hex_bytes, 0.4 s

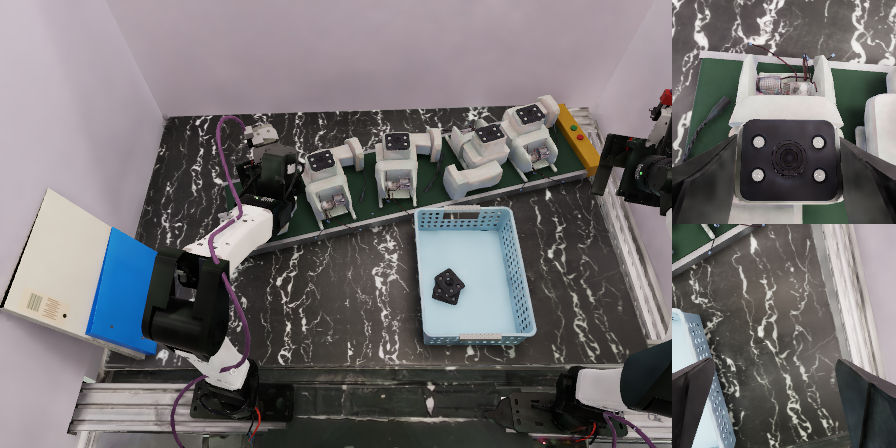R 471 705 491, 19 72 67, 96 0 -28, 89. L -186 836 626, -28 49 82, 95 0 32, 65. Camera 968, -4 85 52, 100 5 0

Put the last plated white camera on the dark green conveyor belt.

80080080080080080006E8078027FB7EA8147F7065
